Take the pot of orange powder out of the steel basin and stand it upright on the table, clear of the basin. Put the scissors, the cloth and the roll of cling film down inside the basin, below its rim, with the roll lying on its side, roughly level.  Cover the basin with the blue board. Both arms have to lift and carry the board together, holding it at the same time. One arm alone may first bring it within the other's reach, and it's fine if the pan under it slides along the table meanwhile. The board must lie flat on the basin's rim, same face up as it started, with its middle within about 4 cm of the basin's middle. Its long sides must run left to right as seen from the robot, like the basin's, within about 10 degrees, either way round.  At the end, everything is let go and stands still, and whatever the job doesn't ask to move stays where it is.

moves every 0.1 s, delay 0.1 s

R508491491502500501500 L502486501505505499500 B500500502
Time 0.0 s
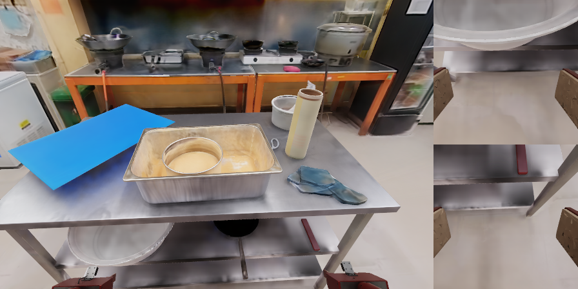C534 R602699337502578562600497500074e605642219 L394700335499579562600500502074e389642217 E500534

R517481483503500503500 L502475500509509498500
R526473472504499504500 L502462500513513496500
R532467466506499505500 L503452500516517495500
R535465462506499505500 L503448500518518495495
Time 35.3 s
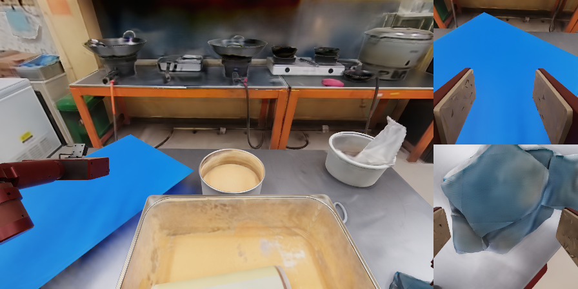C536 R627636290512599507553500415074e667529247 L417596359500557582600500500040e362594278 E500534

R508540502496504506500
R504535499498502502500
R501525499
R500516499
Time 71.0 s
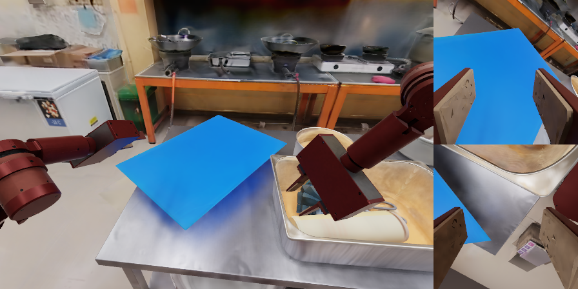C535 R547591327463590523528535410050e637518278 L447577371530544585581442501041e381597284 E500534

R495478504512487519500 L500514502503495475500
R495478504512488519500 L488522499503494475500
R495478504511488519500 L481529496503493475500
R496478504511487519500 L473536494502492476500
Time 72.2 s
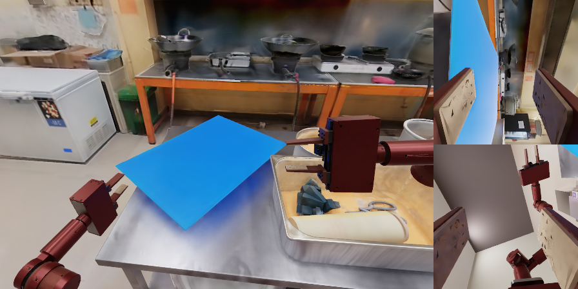C535 R536562334401506513502596473046e656574273 L427621372529502596501400502040e395639234 E500534

R483504516516508516500 L501525505
R482517518512516509500e479558491 L501513503
R483527518506523504500e483550485 L500503501
R486532516503525500500
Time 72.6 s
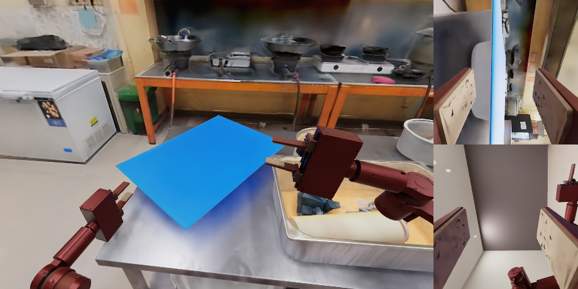C535 R529568342407487535484599494046e648593272 L427628373528503596501400502040e396640233 E500534

R488532514501526498500
R489531512499526496500
R489531512498525496500
R490530512499525495500e469493527
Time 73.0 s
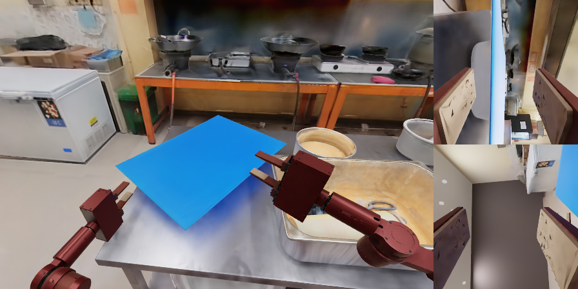C535 R524582348428491569488599500046e642597274 L427628373528503596501400502040e396640233 E500534

R489531511498525495500
R488530511497525496500
R488531510497525497500
R488535510497524497500
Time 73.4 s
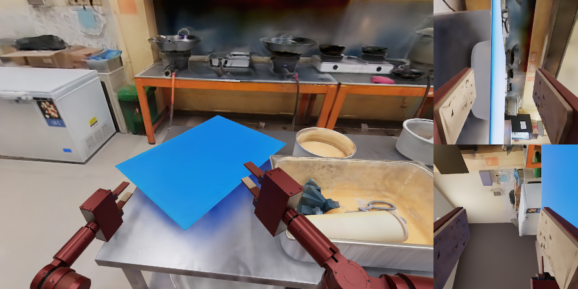C535 R521593353455497589494600501046e624601281 L427628373528503596501400502040e396640233 E500534

R488537510497524496500
R490539510498520497500e441520491
R491541510499515498500e453513490
R494542510499508498500
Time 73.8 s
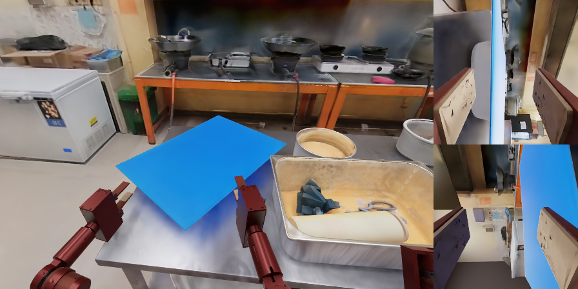C535 R517613360490502599500600498046e597613278 L427628373528503596501400502040e396640233 E500534

R495541508500502500500
R499534507
R499526505
R499513503
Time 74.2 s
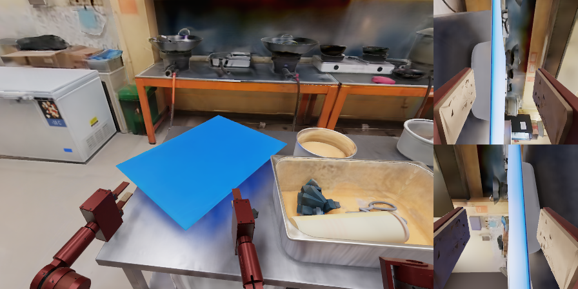C535 R516627362492502600500600498046e591616275 L427628373528503596501400502040e397640233 E500534

R500502500
hold
hold
hold
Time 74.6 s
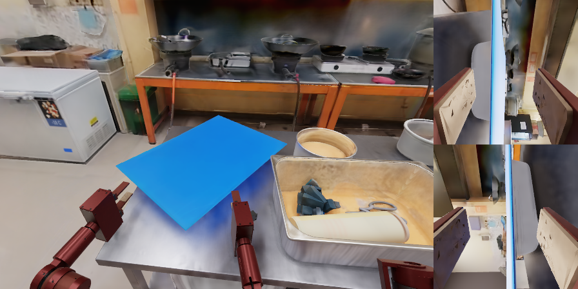C535 R516629363492502600500600498046e589616275 L427628373528503596501400502040e398639234 E500534

hold
R495503510 L506505507500500499500
R491505520499501500500 L513509515
R488503523499501500488 L515506520501500499492
R487501523500500500488 L515502522501500499492
R488500519501500500490 L514500520500500500493
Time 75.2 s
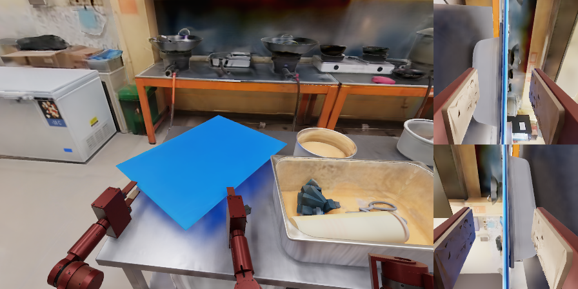C535 R512631372493503600501600497036e583613276 L433632380528502596499400502034e403639239 E500534

R490500516500500500492 L511499518500500500494
R494499509500500500469 L506499510500500500470
R498499502500500500471 L502499502500500500471
R499500500500500500495 L500500500500500500494
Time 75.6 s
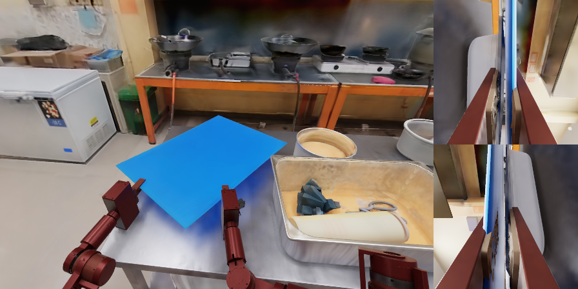C535 R509631376493503600501600497006e578611277 L435631385528502596500400502006e406637244 E500534

R500500500500500500495 L500500500500500500494
R500499500500500500495 L500500500500500500494
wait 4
R500487500 L500487500
R500474500 L500474500
R500466500 L501466500
